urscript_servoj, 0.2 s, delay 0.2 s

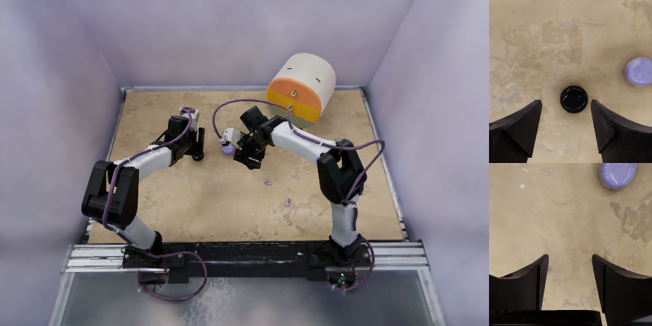R joints 38 114 89 -44 -13 -40, 335 -17 81, 12 41 -90, 98 -17 6, 59. L joints -16 93 52 -2 -5 -4, 399 207 78, 71 -11 -70, -15 -99 0, 65. Camera -166 9 950, 49 0 -87, 0 -100 0
servoj([0.6693, 1.9915, 1.5585, -0.7595, -0.2340, -0.6990]) # right
rq_move(89) # right
servoj([-0.2761, 1.6206, 0.8989, -0.0372, -0.0881, -0.0778]) # left
rq_move(71) # left

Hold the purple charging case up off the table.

servoj([0.6464, 2.2457, 1.8134, -0.4593, -0.3818, -0.4683]) # right
rq_move(38) # right
servoj([-0.2630, 1.5882, 0.8666, -0.0598, -0.0948, -0.0652]) # left
rq_move(70) # left
